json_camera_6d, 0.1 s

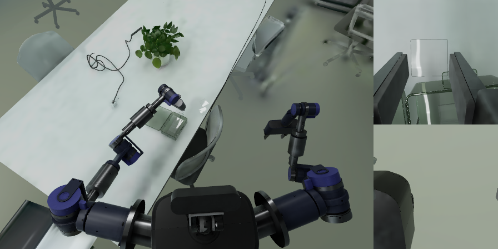R 502 72 1274, 3 45 89, 100 -6 -1, 90. L -56 -115 1420, 21 21 95, 82 49 -29, 30. Camera 1286, -2 -47 -88
{"right": {"position": [0.502, 0.072, 1.274], "rotation": [-0.047, -0.890, 0.455, 0.998, -0.056, -0.007], "gripper": 0.090}, "left": {"position": [-0.056, -0.115, 1.420], "rotation": [0.533, -0.844, 0.065, 0.819, 0.494, -0.291], "gripper": 0.030}}

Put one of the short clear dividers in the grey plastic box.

{"right": {"position": [0.504, 0.073, 1.274], "rotation": [-0.046, -0.889, 0.456, 0.998, -0.056, -0.008], "gripper": 0.090}, "left": {"position": [-0.054, -0.118, 1.431], "rotation": [0.540, -0.841, 0.030, 0.809, 0.508, -0.297], "gripper": 0.018}}
